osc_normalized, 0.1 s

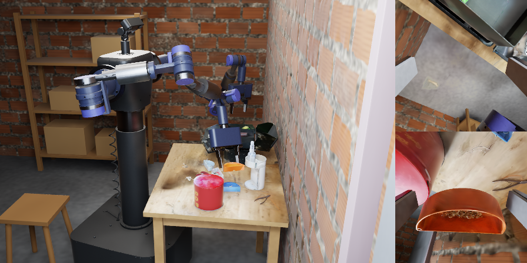R 529 -126 164, 28 -37 -89, 68 73 -9, 88. L 415 482 236, -5 0 -100, -66 -75 3, 90. Camera 934 -1680 909, -32 88 -34, 94 34 0

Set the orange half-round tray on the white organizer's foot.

[0.016, 0.034, -0.039, 0.019, 0.041, 0.130, -0.91, 0.000, 0.000, 0.000, 0.000, 0.000, 0.000, -0.99]
